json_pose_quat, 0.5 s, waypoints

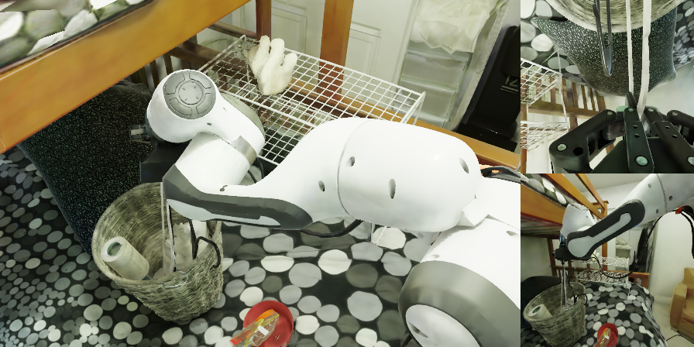R 727 454 420, 66 20 -73, -9 98 19, 5. Camera 3 396 1000, 70 -15 -70, -21 -98 0
{"arm": {"position": [0.727, 0.454, 0.420], "rotation": [0.354, -0.007, 0.929, 0.106], "gripper": 0.005}}

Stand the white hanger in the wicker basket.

{"arm": {"position": [0.753, 0.469, 0.388], "rotation": [0.324, -0.020, 0.940, 0.105], "gripper": 0.000}}
